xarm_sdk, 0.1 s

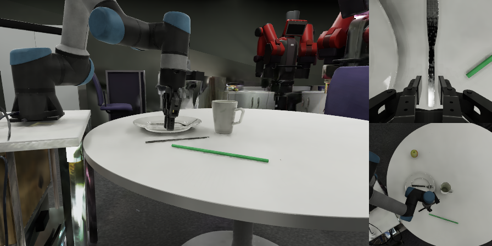R 401 -255 55, -9 1 -100, 0 -100 -1, 23. Camera 237 -889 180, 31 93 -19, 95 -32 0
arm.set_servo_cartesian([400.6, -254.7, 55.1, -179.6, 5.3, -0.1])
arm.set_gripper_position(229)

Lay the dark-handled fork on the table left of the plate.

arm.set_servo_cartesian([401.7, -255.2, 57.0, -179.8, 5.1, -0.2])
